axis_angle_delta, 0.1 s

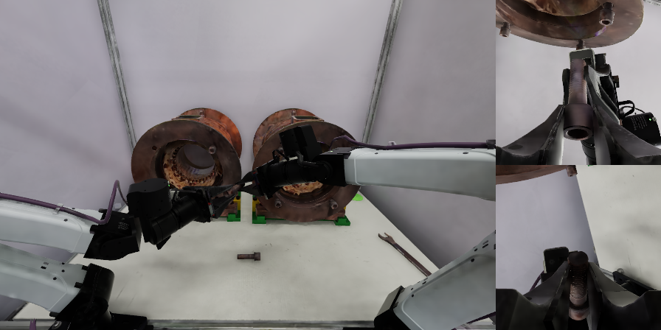R 244 16 249, 56 71 -44, -22 -38 -90, 13. L 206 49 245, 87 -50 0, 13 22 97, 22. Camera -238 -42 500, 93 8 -37, 9 -100 0

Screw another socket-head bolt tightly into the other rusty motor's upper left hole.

right position: 0.0 0.0 0.0; rotation: 0.37 0.50 -0.78 0.1; gripper: 5.0
left position: 0.0 0.0 0.0; rotation: 0.36 0.21 -0.91 0.2; gripper: 0.0
